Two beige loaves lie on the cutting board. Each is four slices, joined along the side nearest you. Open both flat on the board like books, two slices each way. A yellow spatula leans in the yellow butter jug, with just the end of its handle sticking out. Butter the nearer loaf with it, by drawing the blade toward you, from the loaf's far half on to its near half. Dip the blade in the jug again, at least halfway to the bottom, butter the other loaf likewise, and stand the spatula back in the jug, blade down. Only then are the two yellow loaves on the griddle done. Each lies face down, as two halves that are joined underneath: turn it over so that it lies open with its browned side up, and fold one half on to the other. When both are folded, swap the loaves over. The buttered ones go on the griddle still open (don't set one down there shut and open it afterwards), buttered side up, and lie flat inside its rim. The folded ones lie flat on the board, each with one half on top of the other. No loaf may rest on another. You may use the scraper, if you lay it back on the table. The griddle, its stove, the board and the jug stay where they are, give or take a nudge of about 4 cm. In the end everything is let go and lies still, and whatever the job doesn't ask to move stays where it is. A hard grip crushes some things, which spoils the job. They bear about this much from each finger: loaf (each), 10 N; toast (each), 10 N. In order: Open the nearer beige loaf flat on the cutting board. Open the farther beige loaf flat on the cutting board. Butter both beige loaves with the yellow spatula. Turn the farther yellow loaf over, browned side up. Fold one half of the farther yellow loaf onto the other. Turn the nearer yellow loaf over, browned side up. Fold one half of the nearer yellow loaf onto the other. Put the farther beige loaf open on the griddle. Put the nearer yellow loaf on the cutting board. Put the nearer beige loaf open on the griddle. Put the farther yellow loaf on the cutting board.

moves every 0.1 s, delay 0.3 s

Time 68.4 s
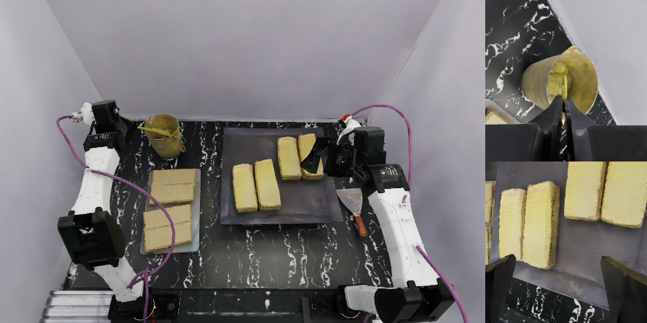C558 R559678363464563568592538513088 L411689407473556578549438561003

L508535510499500505498
L506527509501500504498
L506521508502500503498
L505517508
L505515507
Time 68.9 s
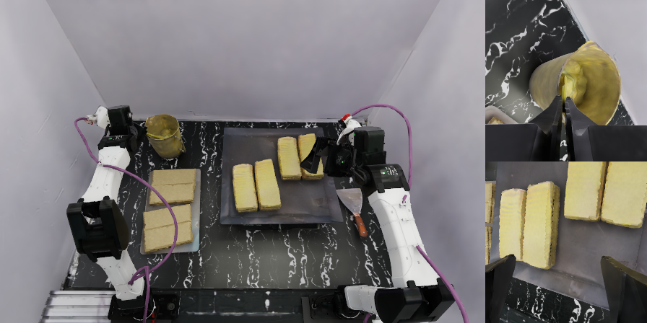C558 R559678363464563568592538513088 L414702410471559575554445564003

R495505501499501501500 L505513505
R489509503499501502500 L505511503
R479518507497502505500 L506510502501501501534
R470527510496503507500 L506510502500501501534
R468528512495504507500 L506510502500501501528
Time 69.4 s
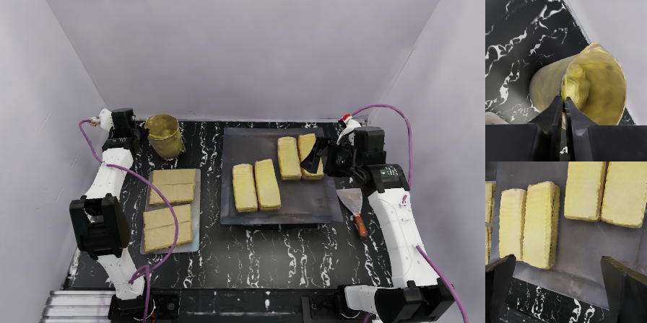C558 R559678363464563568592538513088 L414704412471558576554444563003

R467530514496505508500 L503505499
R467528516496506508500 L499498497
R467528516497507509500 L495491494
R473521515498506507500 L494489494
R476519515498506507500 L493487493
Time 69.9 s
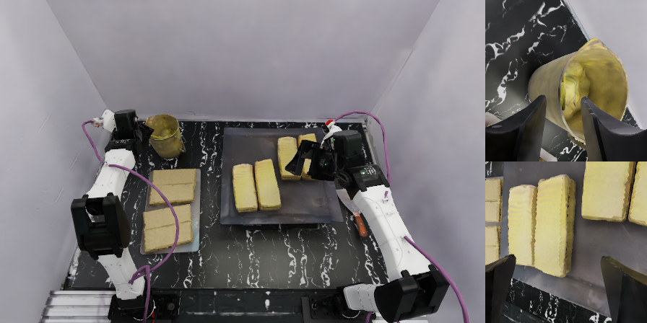C558 R548687364460565564589545510088 L415706412471557577555444562036

R480515514499506506500 L494484492
R482514512499505505500 L494483491
R484515509499504504500 L494480491
R486514508499504504500 L494478492
R489512507499504503500 L494477492
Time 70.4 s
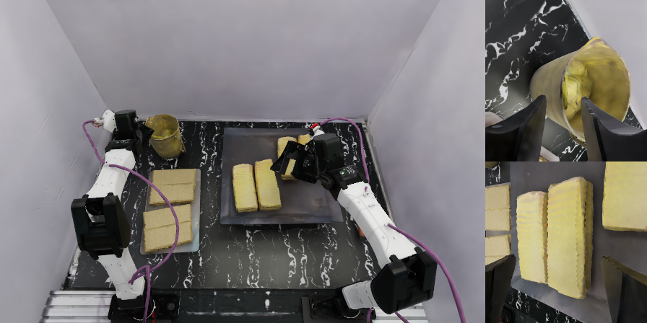C558 R538695368457564563585552504088 L415706412471558576556445563036

R490511506499503502500 L494475493
R491511505499503502500 L494473493503500499500
R491511505499503502500 L494472493504500499500
R492512504499502502500 L495470494504500499500
R493511504 L496469495505500500500
